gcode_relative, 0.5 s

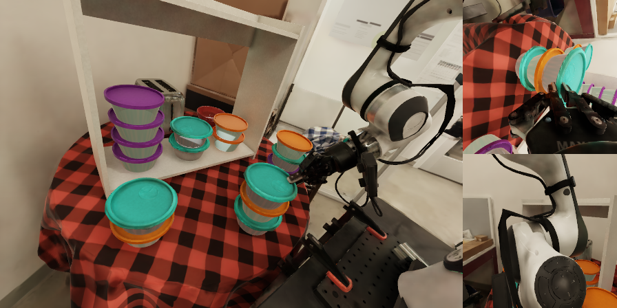R 340 -29 174, 32 67 -67, 28 60 75, 14. Camera 178 415 494, 57 -61 -56, -59 -77 24

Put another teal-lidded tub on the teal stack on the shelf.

G91 G1 X0.0 Y-0.4 Z18.4 A0.0 B-0.2 C-0.1 S0.1
